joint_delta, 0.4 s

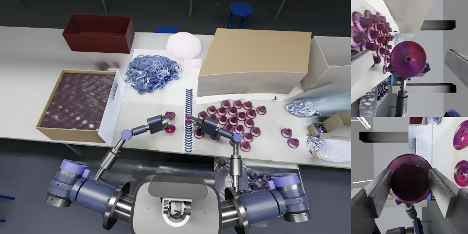R joints 106 -96 -69 -81 78 72 5, 517 -70 203, 37 93 -1, 0 -1 -100, 42. L joints 76 90 -76 -94 -72 38 -28, 513 47 206, 42 -91 0, 0 0 100, 89. Camera -103 4 1314, 50 2 -87, 6 -100 1

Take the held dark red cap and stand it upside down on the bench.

R499506493498510493501458 L491511511509517491494501
